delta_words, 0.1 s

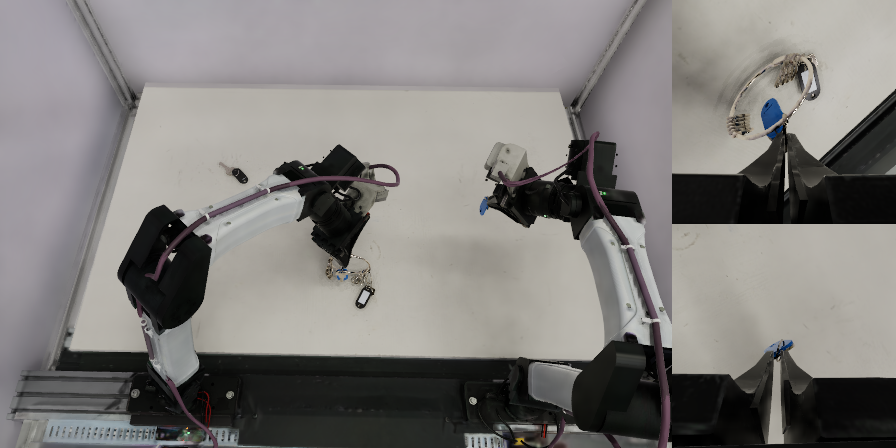R 280 749 479, -61 59 53, 47 -28 84, 2. L 14 858 416, 41 91 0, 68 -31 -67, 2. Camera 956, 0 87 50, 100 0 0

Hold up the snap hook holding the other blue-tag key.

R left 24 up 20 away 10 tipaway 13 ccw 7 tipleft 6 close 2 L left 7 up 18 away 20 tipaway 11 ccw 3 tipleft 2 close 2
